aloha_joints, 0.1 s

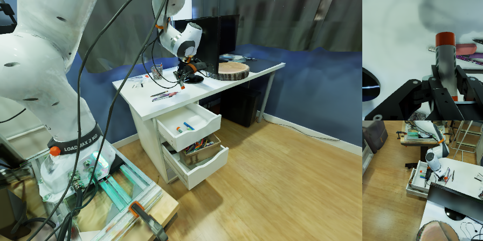R joints -28 42 39 -110 2 152 -77, 650 168 95, 9 45 -89, -98 21 0, 27. Camera -40 -475 431, 59 57 -57, 66 -75 -7
[-0.494, 0.734, 0.688, -1.911, 0.032, 2.648, -1.350, 0.30]

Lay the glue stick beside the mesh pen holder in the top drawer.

[-0.494, 0.606, 0.624, -2.010, -0.019, 2.612, -1.287, 0.00]
